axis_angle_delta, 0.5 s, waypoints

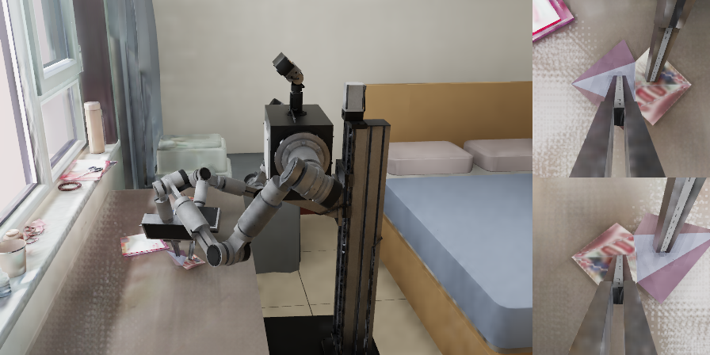R 431 -5 17, 14 70 -70, 98 -17 2, 0. L 472 7 35, -8 -42 -91, -99 17 1, 0. Base. Camera 261 1519 850, -5 -94 -34, -100 6 0

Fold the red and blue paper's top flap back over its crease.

left position: 0.9 -0.4 -1.6; rotation: -0.71 -0.70 -0.08 0.4
base: 0.0 0.0 0.0
